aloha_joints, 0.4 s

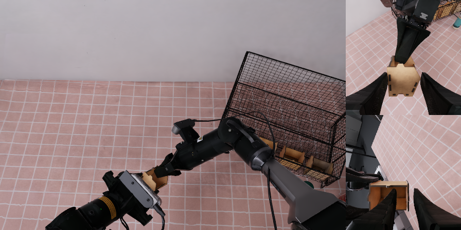R joints 27 103 -74 56 62 -35, 263 30 179, -19 73 -65, 53 -49 -70, 26. L joints -48 61 -39 1 22 -2, 215 70 204, 54 -51 -67, -72 -69 -5, 51. Camera 18 8 939, 47 0 -88, 0 -100 1
[-0.837, 1.062, -0.675, 0.024, 0.391, -0.036, 0.51, 0.468, 1.794, -1.287, 0.973, 1.089, -0.620, 0.26]

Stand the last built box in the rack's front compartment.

[-0.837, 1.062, -0.675, 0.024, 0.391, -0.036, 0.40, 0.477, 1.809, -1.276, 0.987, 1.077, -0.636, 0.26]
